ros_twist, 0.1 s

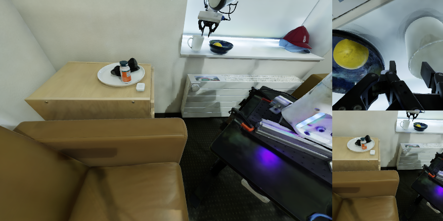R 678 -334 119, 17 -31 -93, 92 40 3, 43. Camera 157 572 353, 47 -50 -72, -69 -73 5

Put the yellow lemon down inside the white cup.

twist: {linear: {x: -0.059, y: -0.074, z: 0.001}, angular: {x: 0.21, y: 0.07, z: -0.22}}
gripper: {position: 0.056}
